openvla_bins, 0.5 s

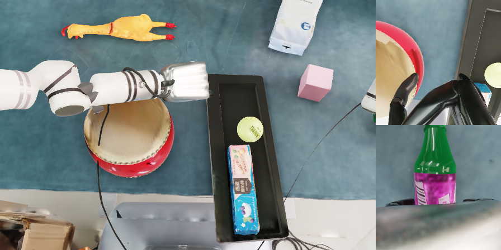R 556 14 915, -21 32 92, 93 -23 29, 74, tips -20 80 133, -31 142 143, -31 76 88, -43 82 70, -59 83 58. L -4 -70 824, -1 44 90, 99 -12 7, 60, tips 28 85 126, 48 135 141, 41 79 87, 54 83 72, 65 79 56. Camera 863, 0 -45 -89

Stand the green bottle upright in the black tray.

128 129 128 128 128 128 104 129 133 124 128 124 128 128 128 128 128 128 128 128 128 128 128 128 128 128 128 128 141 128 128 128 128 128 128 128 128 128 128 128 128 128 128 128
